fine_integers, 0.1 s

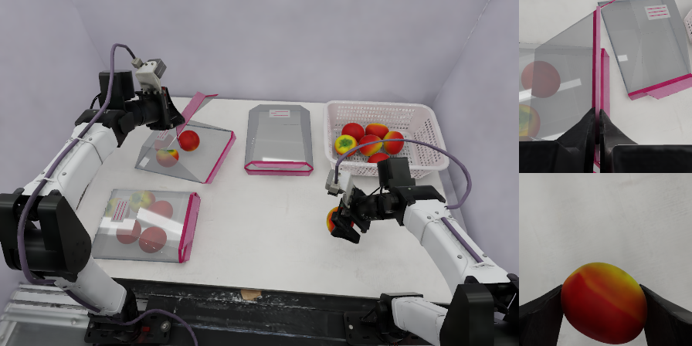R 233 -204 107, 27 66 -70, 93 -37 1, 68. L 465 202 242, 74 -45 -50, -34 -89 31, 3. Camera -129 -27 838, 57 3 -82, 1 -100 -3
23344,-20375,10666,-21096,-14425,-8978,6805,46535,20206,24169,23819,-2219,12427,328

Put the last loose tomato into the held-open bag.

23092,-19946,11921,-20816,-14260,-9016,3462,46515,20202,24152,23819,-2220,12427,0
